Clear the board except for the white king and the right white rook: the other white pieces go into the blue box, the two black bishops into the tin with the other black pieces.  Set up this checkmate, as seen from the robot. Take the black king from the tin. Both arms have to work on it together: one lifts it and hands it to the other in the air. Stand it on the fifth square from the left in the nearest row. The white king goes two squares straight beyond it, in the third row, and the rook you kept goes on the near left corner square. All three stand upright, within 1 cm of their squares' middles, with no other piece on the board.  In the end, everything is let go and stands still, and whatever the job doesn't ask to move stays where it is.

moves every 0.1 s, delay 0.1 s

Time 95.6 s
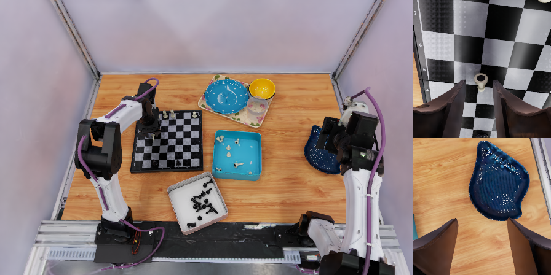C560 R597686354520565573596500474060 L440732390494595532599502513032

L502491503500503499500
L502492502
L502493501
L501494502
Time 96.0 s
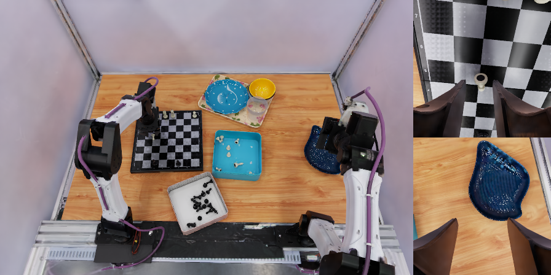C560 R597686354520565573596500474060 L440731390495595532599501512032

L501496501
hold
hold
hold
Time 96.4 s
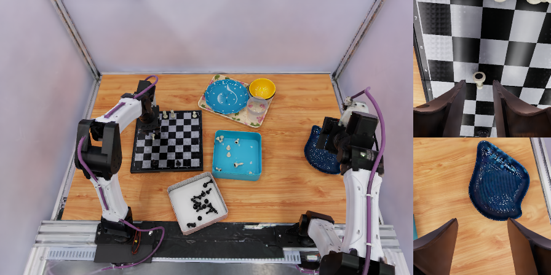C560 R597686354520565573596500474060 L441729391496595532599501510032

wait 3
L499504500
L499509500
L500512499
L500516499
L500516497
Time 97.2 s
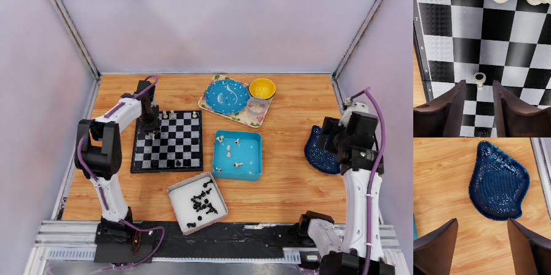C560 R597686354520565573596500474060 L441730391496594533599500510032

L500514496
L500511496
L500509497
L500509496
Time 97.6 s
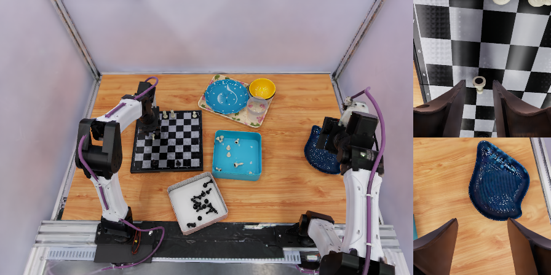C560 R597686354520565573596500474060 L441731391496594533599500510032

L500509496
L500508496
L500505498
hold
